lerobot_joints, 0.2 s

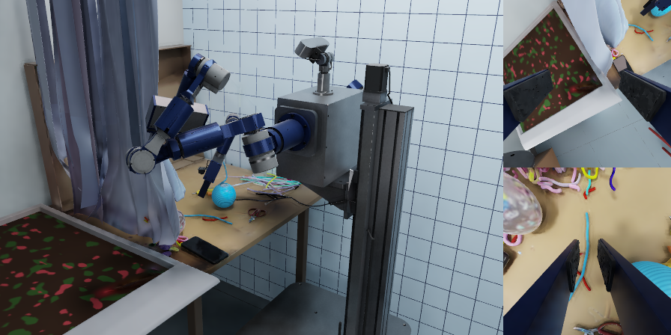R joints -55 121 60 -67 -8 88 8, 467 87 111, 35 22 -91, 52 -85 -1, 22. L joints -158 -32 85 -144 -116 135 -41, 262 470 428, 50 -4 -87, -51 -82 -25, 86. Camera -709 1386 853, 55 -76 -34, -81 -58 0
{"right_j1.pos": -54.8, "right_j2.pos": 120.6, "right_j3.pos": 60.5, "right_j4.pos": -67.0, "right_j5.pos": -7.8, "right_j6.pos": 87.7, "right_j7.pos": 7.7, "right_grip.pos": 25, "left_j1.pos": -157.7, "left_j2.pos": -32.3, "left_j3.pos": 85.0, "left_j4.pos": -143.9, "left_j5.pos": -116.5, "left_j6.pos": 135.0, "left_j7.pos": -41.4, "left_grip.pos": 100}

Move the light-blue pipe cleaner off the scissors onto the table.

{"right_j1.pos": -54.3, "right_j2.pos": 120.6, "right_j3.pos": 60.6, "right_j4.pos": -66.9, "right_j5.pos": -7.6, "right_j6.pos": 88.3, "right_j7.pos": 7.2, "right_grip.pos": 25, "left_j1.pos": -157.7, "left_j2.pos": -32.3, "left_j3.pos": 85.0, "left_j4.pos": -143.9, "left_j5.pos": -116.5, "left_j6.pos": 135.0, "left_j7.pos": -41.4, "left_grip.pos": 100}
